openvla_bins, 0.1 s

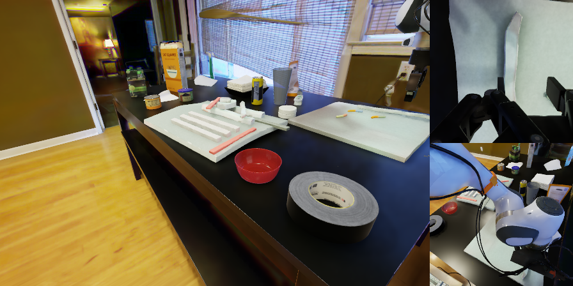R 728 -171 771, 7 89 44, -76 34 -56, 52. Camera 337, -6 -89 -46

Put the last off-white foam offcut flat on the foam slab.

128 128 128 128 128 128 149
